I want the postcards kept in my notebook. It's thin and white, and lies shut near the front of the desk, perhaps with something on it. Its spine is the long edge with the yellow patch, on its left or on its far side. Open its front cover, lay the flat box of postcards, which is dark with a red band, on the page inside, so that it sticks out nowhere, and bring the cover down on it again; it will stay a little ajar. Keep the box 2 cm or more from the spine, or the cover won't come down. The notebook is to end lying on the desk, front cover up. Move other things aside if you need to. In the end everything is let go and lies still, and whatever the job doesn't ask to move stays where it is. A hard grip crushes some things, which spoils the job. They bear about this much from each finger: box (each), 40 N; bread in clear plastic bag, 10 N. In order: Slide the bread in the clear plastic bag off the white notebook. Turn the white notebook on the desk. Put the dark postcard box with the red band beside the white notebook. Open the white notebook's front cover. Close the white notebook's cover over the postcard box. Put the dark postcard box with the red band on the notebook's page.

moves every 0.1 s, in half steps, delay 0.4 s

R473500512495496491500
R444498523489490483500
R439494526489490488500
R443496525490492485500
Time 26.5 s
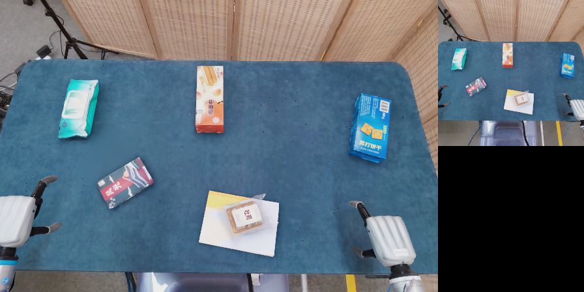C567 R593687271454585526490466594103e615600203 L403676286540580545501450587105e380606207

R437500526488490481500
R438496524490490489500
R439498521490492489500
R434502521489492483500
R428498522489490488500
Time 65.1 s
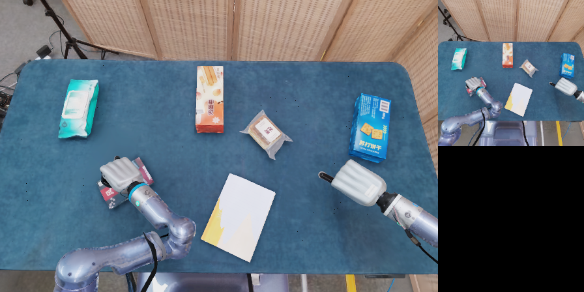C567 R586690302482598510414480546058e602611232 L433706307481598505444485582098e443634247

L497512504485500488500e484470522
L500506504489500492500
L500502504494500497500
L501500502497500499461
L501500502499500498461
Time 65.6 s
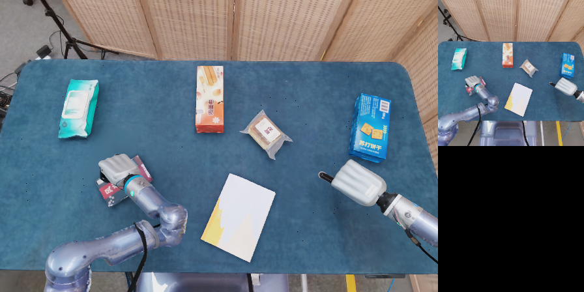C567 R586690302482598510414480546058e602611232 L432709309489599493444500583098e441630250

L503502501499500498469
L503502501500502500470
L503502501500502500470
L502488499
L502476499
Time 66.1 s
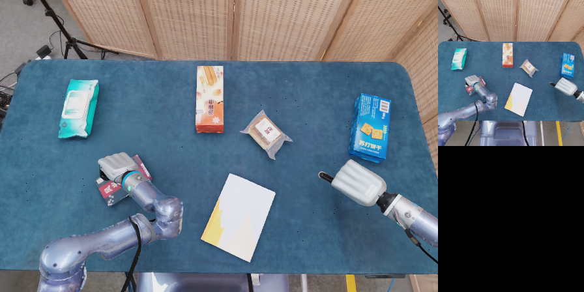C567 R586690302482598510414480546058e602611232 L432709309491599490444503583096e439628251

L494446501
L490424503
L491446505
L492480502
L496498497
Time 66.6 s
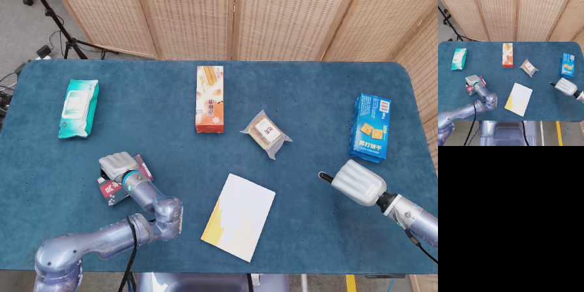C567 R586690302482598510414480546058e602611232 L434705309491599489445504584096e438626252

L496498500
L496498500
L496498500
hold
hold
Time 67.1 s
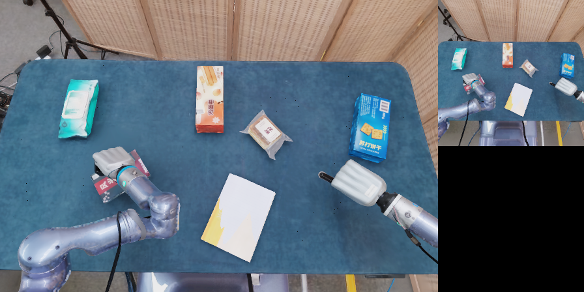C567 R586690302482598510414480546058e602611232 L432698309491599490444503583096e434623254

hold
L529498498500514500490
L560498498502530499490
L549500499502524499490
L546500498500522500490
L562500497500530500490
L553500497499524498490
L552502495499524498490
L562500497502532499490
L551500498502526499490
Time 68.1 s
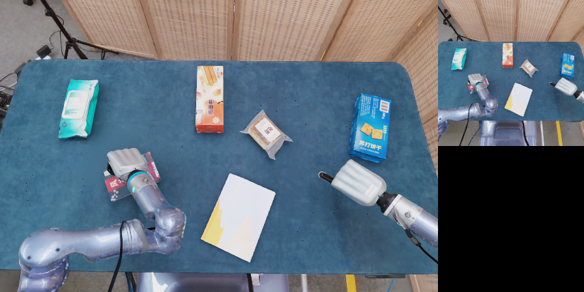C567 R586690302482598510414480546058e602611232 L445698309489599493464502593096e435623254

L551500498500524500490e511488508
L564498498500532500490e514486509
L554498499499524498490
L548498497500524500490
L562498497502532499490
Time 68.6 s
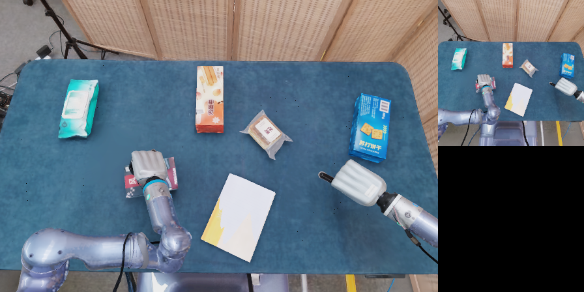C567 R586690302482598510414480546059e602611232 L457698308487599496485502599096e436622255

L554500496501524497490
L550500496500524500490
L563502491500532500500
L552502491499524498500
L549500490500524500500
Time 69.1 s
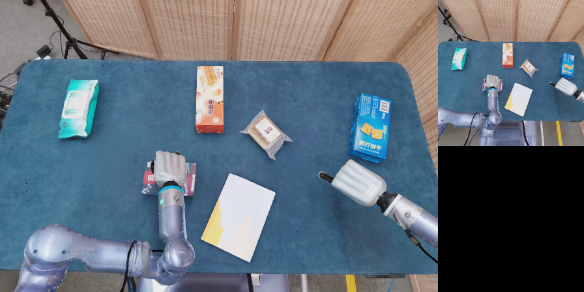C567 R586690302482598510414480546059e602611232 L471697308488599499509502600066e438620256

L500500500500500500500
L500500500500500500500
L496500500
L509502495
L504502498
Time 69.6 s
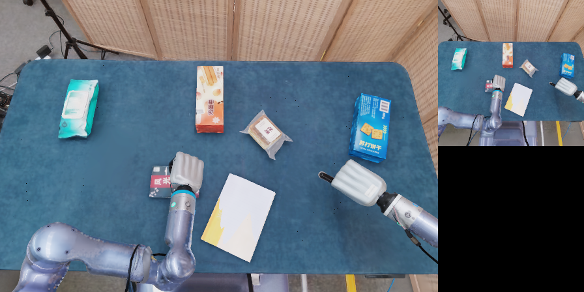C567 R586690302482598510414480546059e602611232 L481697306488599502526501597058e439619257

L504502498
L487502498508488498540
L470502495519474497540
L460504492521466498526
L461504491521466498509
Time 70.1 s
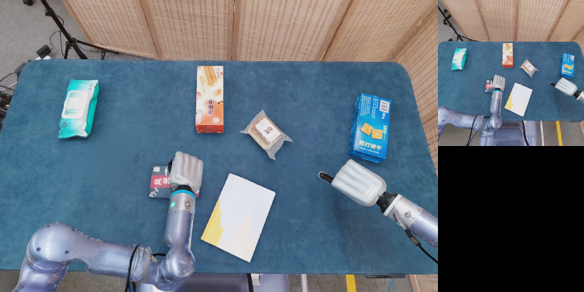C567 R586690302482598510414480546059e602611232 L480697307487599502525501597058e440620256

L477520494511480499505
L496538497e524514490
L503542501e521506493
L503534501
L502522499
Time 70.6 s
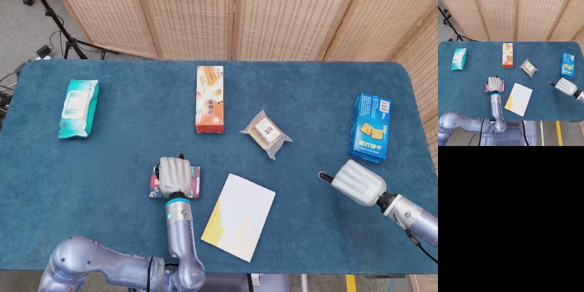C567 R586690302482598510414480546059e602611232 L472698306487598515501485599097e445627252

L504514498
L504512498
L503510505
L503506510496502500500e512484510
L502504508e511480512
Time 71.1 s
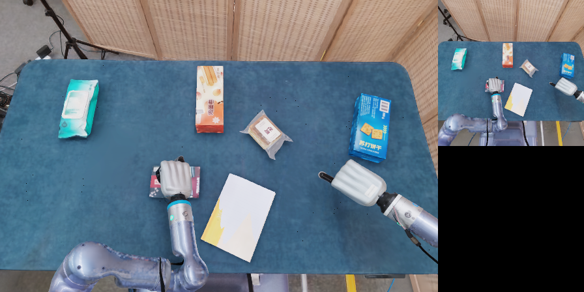C567 R586690302482598510414480546059e602611232 L472705307487598515501485599097e448629250

L503504510491500500500
L503508510486500499500
L502504508490500498500
L500508504487500500500
L503514501479500500500
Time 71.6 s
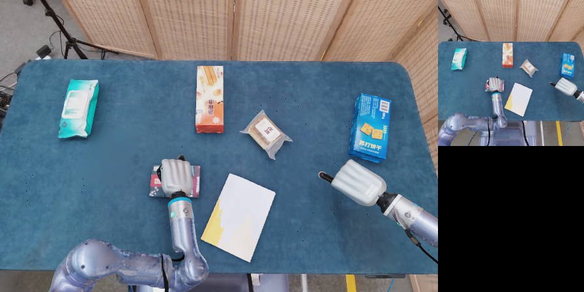C567 R586690302482598510414480546059e602611232 L472707309486598511502489599097e449627252

L502506504487498498500
Le506486506
Le507490505
hold
hold
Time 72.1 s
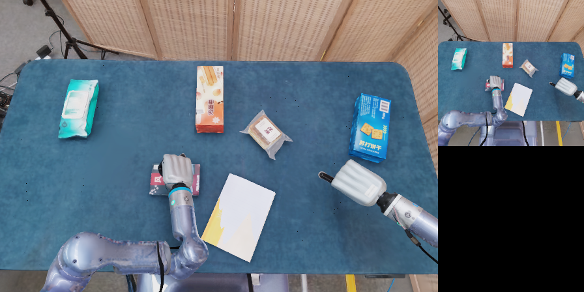C567 R586690302482598510414480546059e602611232 L472708310486599499501501600097e448624254

L502504499
L502504499
L502504499
L502504499
L502506499
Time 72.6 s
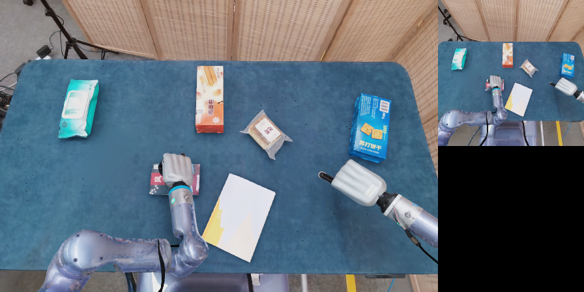C567 R586690302482598510414480546059e602611232 L472708310486599499501501600097e449622254

L501506497
L501504497e509492504
L500500500
hold
hold
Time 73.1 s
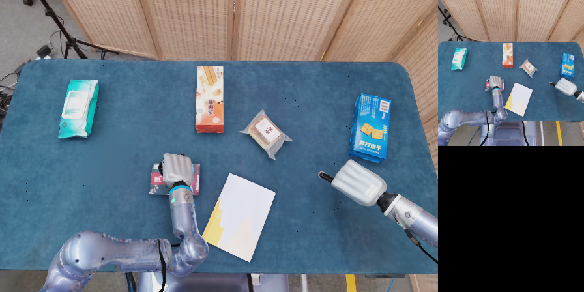C567 R586690302482598510414480546059e602611232 L472709310487599499501501600098e449623254

hold
hold
L500502500502500499462
L500502500502500499462
L500492500500500500471
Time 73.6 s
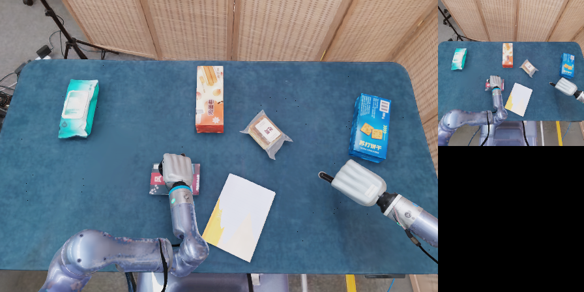C567 R586690302482598510414480546059e602611232 L472709310487599499501501600098e450622255

L499482498500500500471
L498458501500498500471
L497438504
L499454507
L498482508
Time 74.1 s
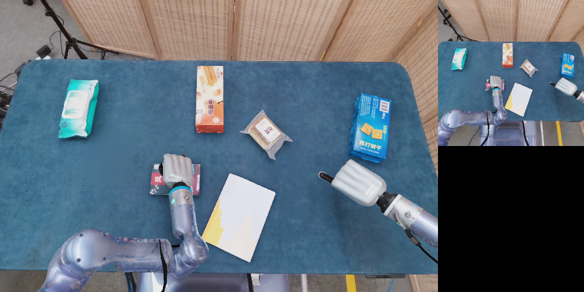C567 R586690302482598510414480546059e602611232 L472708309487599498502502600096e450620255

hold
hold
hold
hold
L529498496503516501490
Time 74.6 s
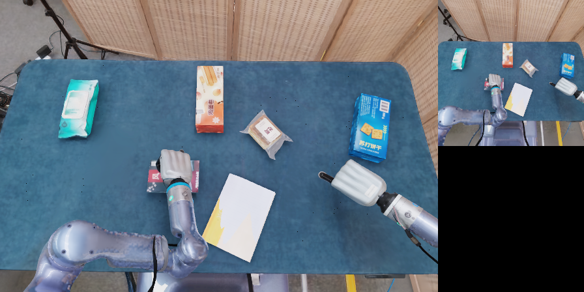C567 R586690302482598510414480546059e602611232 L472701310487599498501502600096e448616258

L558498490502532499490
L549500490499526498490
L545498492500524500490
L559496492503532501490
L549500490500524500490
L545500492500524500490
L558498490502532499490
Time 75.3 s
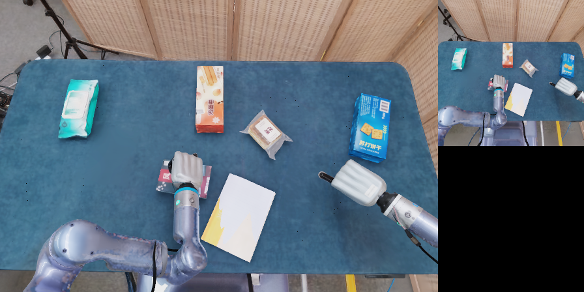C567 R586690302482598510414480546059e602611232 L481700308487599501518501598096e449615258

L547498491500526500490
L546500489500524500490
L557498488502532499490
L546500489500524500490
L544498486500524500490
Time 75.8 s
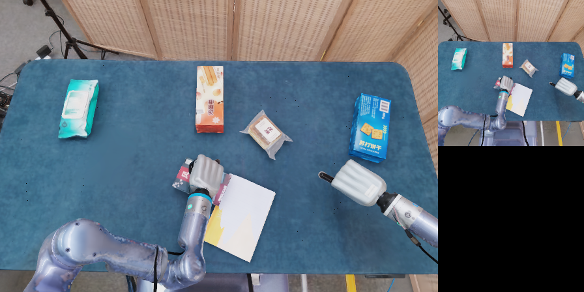C567 R586690302482598510414480546059e602611232 L495701305488599504542501591096e450613258

L556498482500532500490
L546500485500524500490
L545500483502524499490
L558500476502532499490
L547500477500526500490
